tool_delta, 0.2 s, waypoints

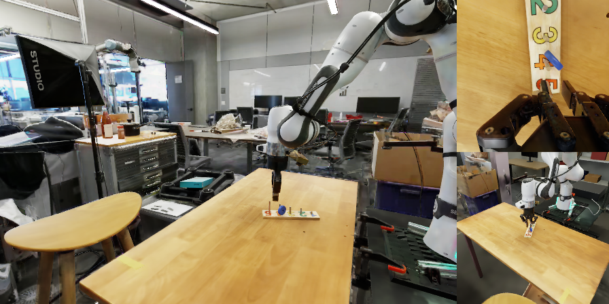R 181 361 845, -2 100 -1, -14 -1 -99, 23. Camera 445, 0 21 98, 100 0 0

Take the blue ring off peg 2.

R509500500498509526532
